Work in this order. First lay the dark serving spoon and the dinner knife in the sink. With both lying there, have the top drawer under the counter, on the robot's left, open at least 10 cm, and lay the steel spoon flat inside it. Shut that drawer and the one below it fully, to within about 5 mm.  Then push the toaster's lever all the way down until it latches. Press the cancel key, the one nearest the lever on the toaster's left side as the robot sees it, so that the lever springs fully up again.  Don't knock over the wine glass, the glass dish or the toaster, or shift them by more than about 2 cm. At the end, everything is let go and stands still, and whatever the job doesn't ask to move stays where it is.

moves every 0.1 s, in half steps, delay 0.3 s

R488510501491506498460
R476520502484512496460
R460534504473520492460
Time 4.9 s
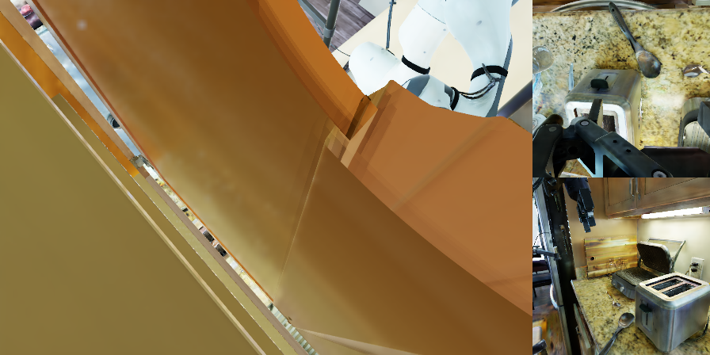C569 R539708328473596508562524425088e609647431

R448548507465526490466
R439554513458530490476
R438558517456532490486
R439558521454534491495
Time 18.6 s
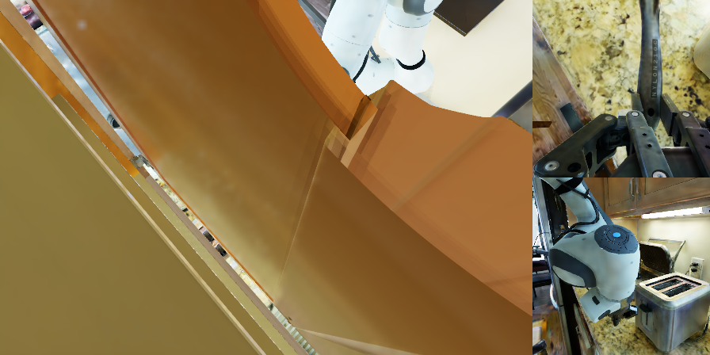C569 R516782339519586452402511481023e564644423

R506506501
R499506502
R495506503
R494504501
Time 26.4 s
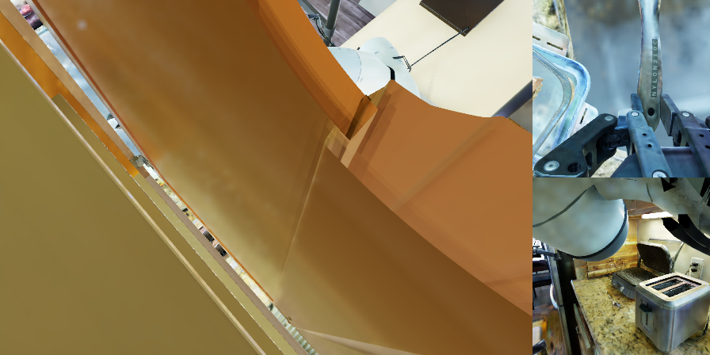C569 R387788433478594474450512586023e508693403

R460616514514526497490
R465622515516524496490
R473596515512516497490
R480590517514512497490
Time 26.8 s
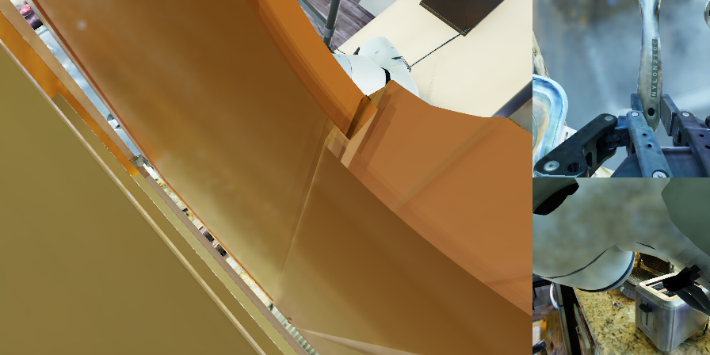C569 R383799434478596480462510592023e504703404

R487584522517512496490
R494588524519510495490
R499596523523508494490
R507600521523504494490
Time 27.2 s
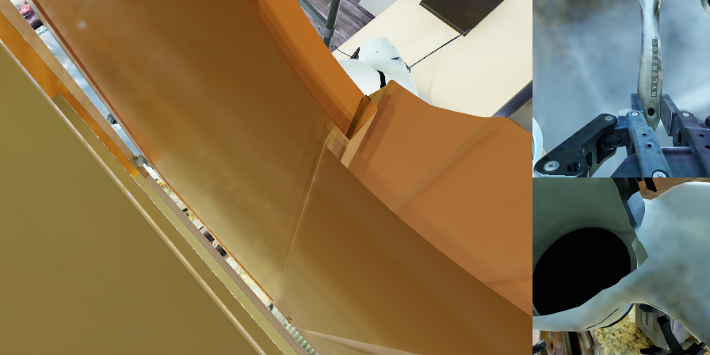C569 R381812435480597486471507595023e502714405

R513600521523502492490
R521598518520500489490
R526594512519496487490
R531584507515494484490e500554527
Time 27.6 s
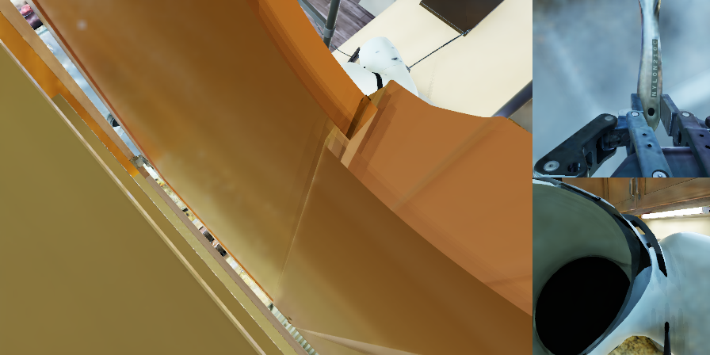C569 R382822437484598494475501597023e501722406

R534576504510490483490e502548533
R525556502503492487490
R523544501499492488490
R527538500499492486490
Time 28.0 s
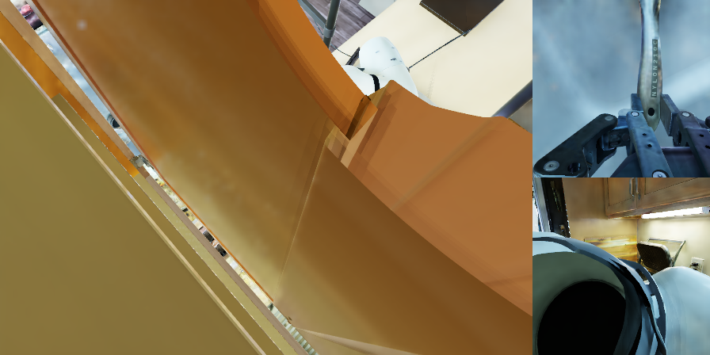C569 R386834438491600502474495596023e502729406

R524534496499492488490
R525536494497492488490
R525536492497492488490
R525536494497490486490
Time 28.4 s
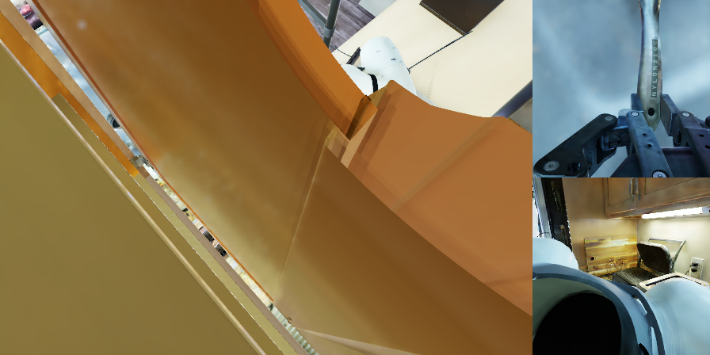C569 R389838438496600503471496596023e502732409

R520534497498492490490
R520532497498492490490
R522532497498492490490
R525534494495490489490
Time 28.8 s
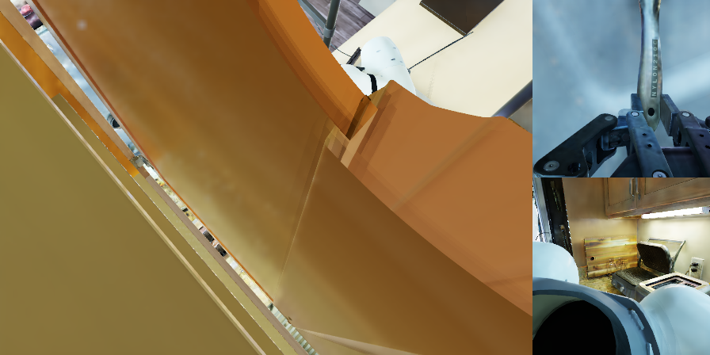C569 R392839437501600501469499595023e502733411

R523532494496490491490
R517530496498492492490e502516524
R514526499499492494490e501512520
R509522496497494497490
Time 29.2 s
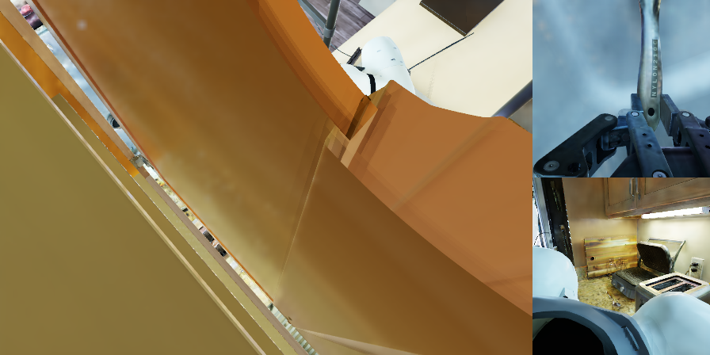C569 R394840437505600500467502594023e502735413

R503514497
R505514497
R505514497
R506512499
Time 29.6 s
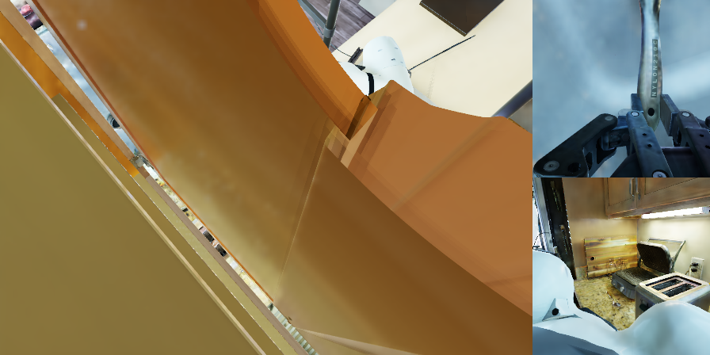C569 R395842437507600500465503593023e502737416

R504510499
R504508501
R502508501
R502508501
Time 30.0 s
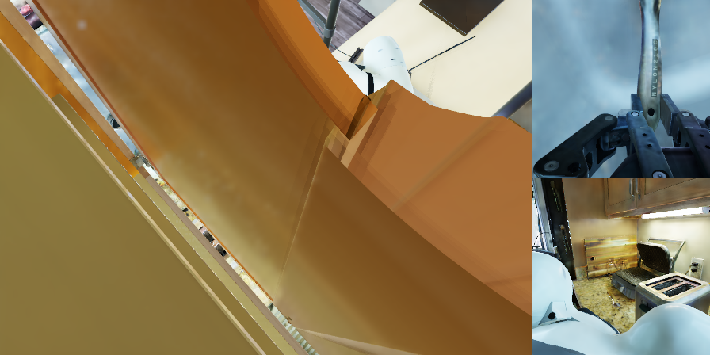C569 R395843436508600499464504593023e502737416

R502506501
R500504502
hold
hold
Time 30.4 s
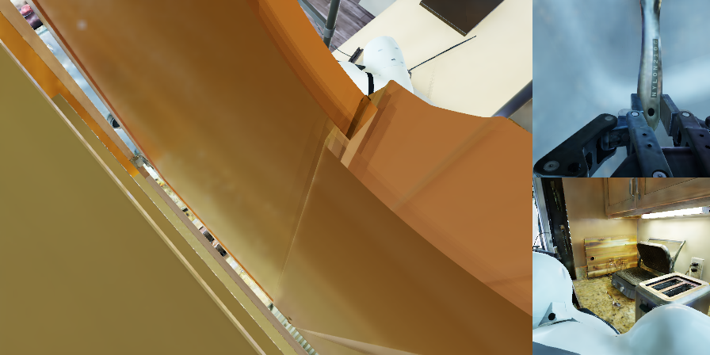C569 R396843436508600499464504593023e502737416

hold
hold
R499500502500500502515
R499500502500502502515
R498500500500502502515
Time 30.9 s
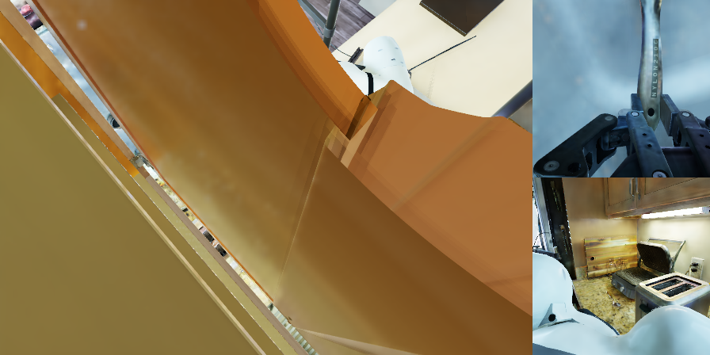C569 R396844436508600499463504593023e502737416

R500498500500502500507
hold
hold
hold
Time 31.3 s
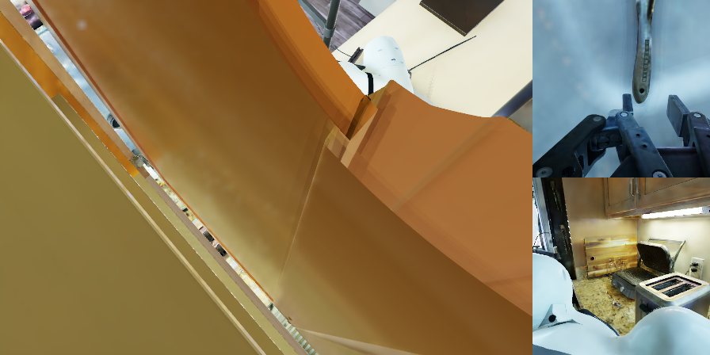C569 R395844436507600499463503593038e502738416

hold
hold
hold
hold
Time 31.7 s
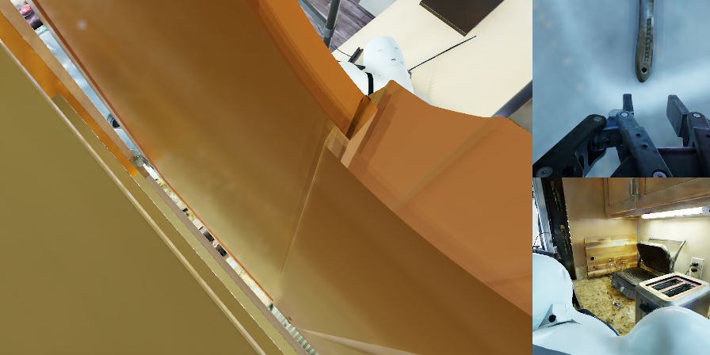C569 R395844436507600499463503593038e502738416

R494494501505500503500
R489488505509498504500
R482484509512494507500
R480482509515494509500
R480478509515492509500
R480476511516492508500
R481474513516490508500
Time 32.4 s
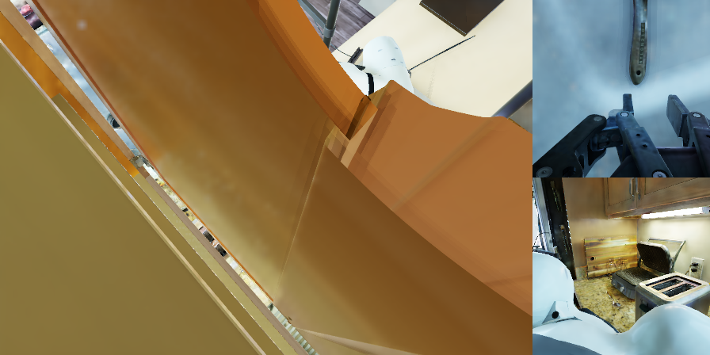C569 R393843437505600503462499592038e502737415

R481472515516490508500
R481468515515490511500
R479464515515490511500
R481458515515488511500e496452476
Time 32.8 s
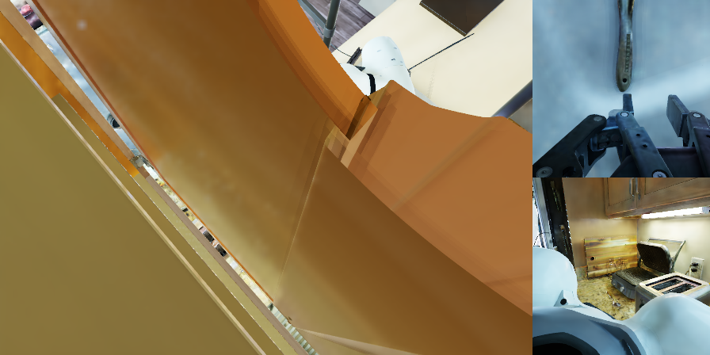C569 R390841438499600510460490591038e502735412

R481452513513488509500e497448478
R481442507507490511500
R482434502501490512500
R487422499495490512500
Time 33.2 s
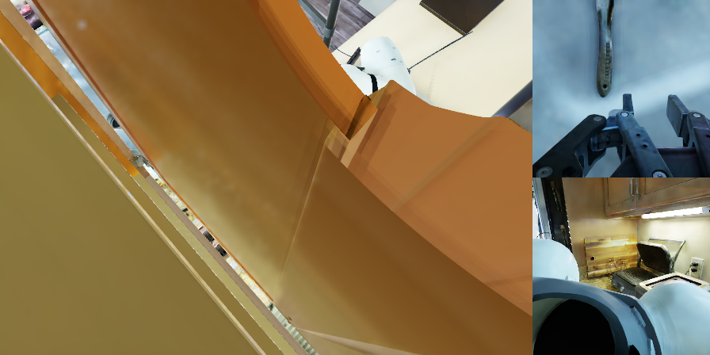C569 R385836441492598518458480589038e502732408

R493416496488492511500
R501412487481492507500
R508410482475494506500
R515408476470490505500
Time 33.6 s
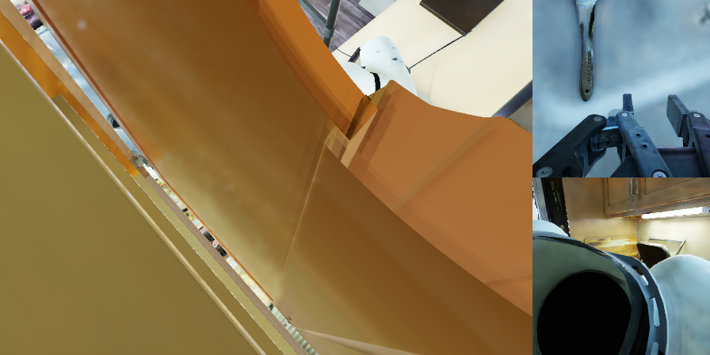C569 R381827443484597519457475587038e501725407

R520408472468488504500
R529398466467478502500
R539390459469470499500
R552388450472460495500
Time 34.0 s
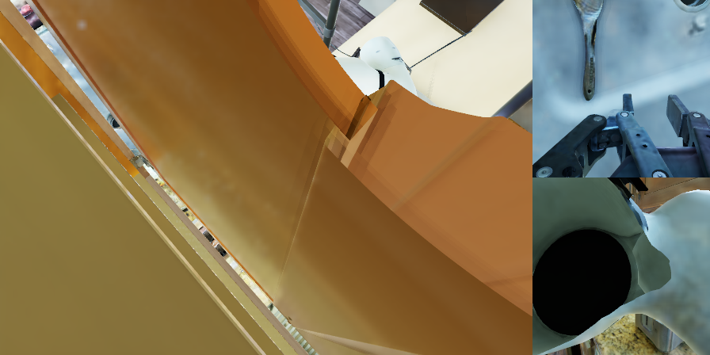C569 R380815443480597510456482588038e502713406

R560388444475452492500
R564398441481446490500
R567408444485444491500
R568420450492442492500
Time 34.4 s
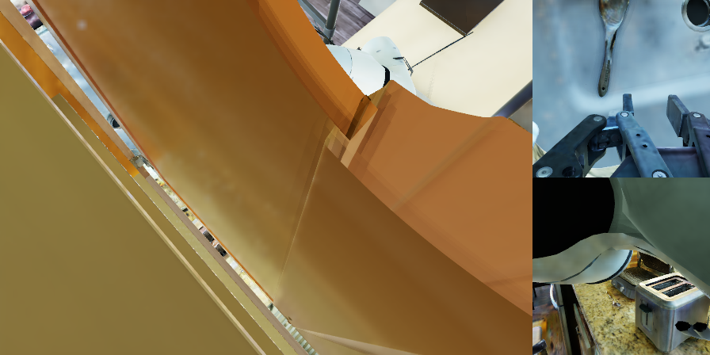C569 R383801439479598497445491583038e505699408

R568428457496442491500
R566434457498442492500
R562436458501442494500
R560440459501442496500
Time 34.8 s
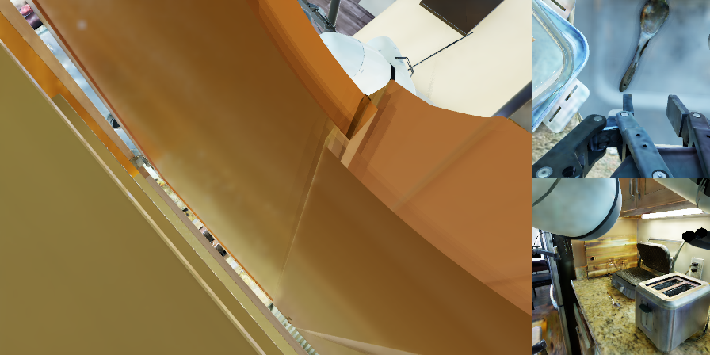C569 R390789431485598486425498566038e510687408

R558442459501442496500
R556446459501442498500
R554448460502442500500
R550452461502442501500
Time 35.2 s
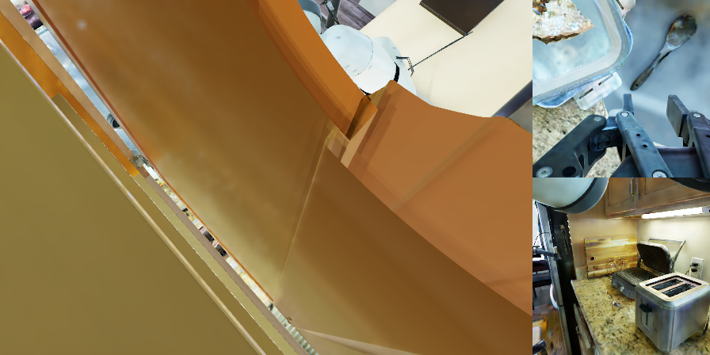C569 R397781424491598483409499542038e514679407

R550452459501442504500
R548454459501444504500e542448510
R546456462501444506500
R542458463500444508500
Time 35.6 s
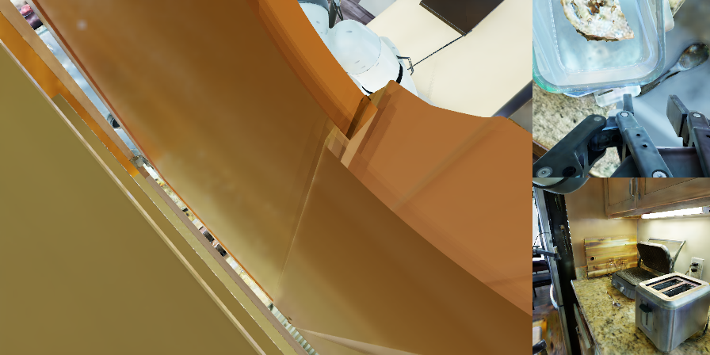C569 R403776417496598483401498515038e518673406

R537460466499444511500
R533462467499444513500
R529464468499446515500
R525468467500446516500
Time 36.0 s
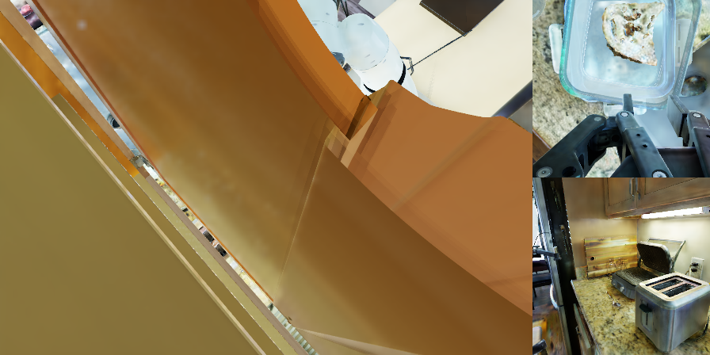C569 R409771408498598481401496488038e523668406

R523470468498446517500
R521472468498446519500
R519472469498446519500
R517474469498448519500
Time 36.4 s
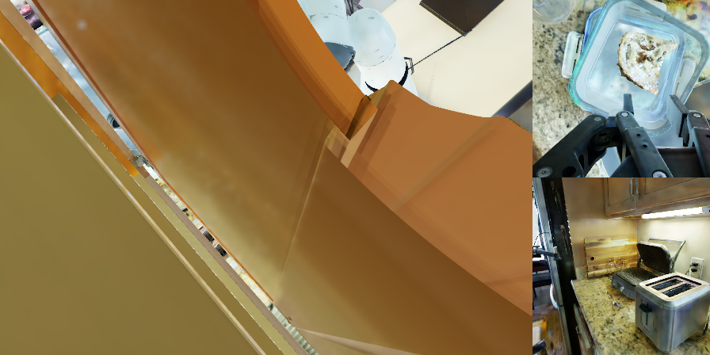C569 R413768400499598479408490461038e527664406

R517476467498448519500
R514478466499448521500
R512480466499448521500
R510482465499448521500
